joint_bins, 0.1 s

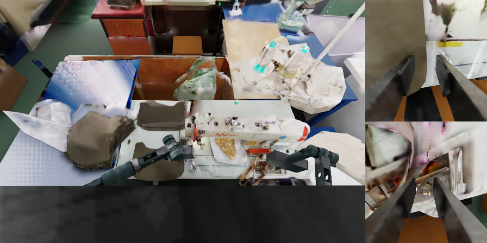R joints -113 80 117 -102 19 85 -4, 310 -505 10, 1 0 -100, -34 -94 0, 25. L joints -90 -105 150 -74 2 77 -60, 348 -6 36, 1 -20 -98, 0 -98 20, 30. Torso joints 259. Base. Camera 112 -1 886, 48 0 -88, 0 -100 0

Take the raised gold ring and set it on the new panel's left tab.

127 128 129 118 129 137 130 63 132 133 128 113 127 134 128 95 128 128 128 128
